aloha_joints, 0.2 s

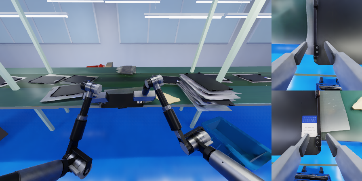R joints 156 -106 -108 -65 0 101 21, 735 -56 32, 53 4 -85, 6 -100 -1, 35. L joints -125 -108 111 -102 19 111 -19, 716 270 34, 54 4 -84, 7 -100 0, 35. Torso joints 303. Base. Camera 136 -1 510, 85 0 -53, 0 -100 0
[-2.190, -1.879, 1.937, -1.778, 0.324, 1.932, -0.336, 0.42, 2.727, -1.845, -1.883, -1.134, -0.005, 1.769, 0.360, 0.42, 0.303, 0.000, 0.000, 0.000]

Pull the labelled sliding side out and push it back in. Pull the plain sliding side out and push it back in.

[-2.188, -1.809, 1.995, -1.784, 0.243, 1.932, -0.418, 0.33, 2.727, -1.836, -1.896, -1.134, 0.003, 1.766, 0.369, 0.33, 0.303, 0.000, 0.000, 0.000]
